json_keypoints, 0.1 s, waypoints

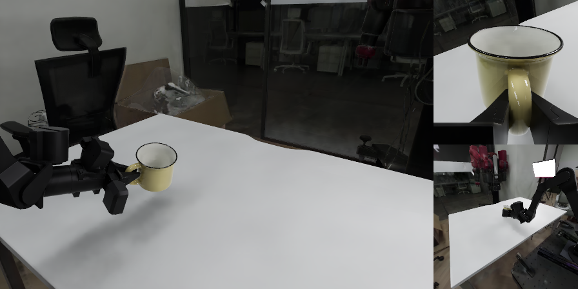R 509 13 106, 92 -27 -27, -34 -90 -27, 9. Camera 98 -471 451, 77 48 -42, 52 -85 -2
{"arm": {"points": [397.8, 44.9, 138.9, 513.7, 26.2, 110.0, 503.7, -0.2, 102.0]}}

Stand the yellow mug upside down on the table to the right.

{"arm": {"points": [397.5, 43.2, 139.7, 513.0, 18.3, 116.5, 506.1, 9.3, 100.1]}}
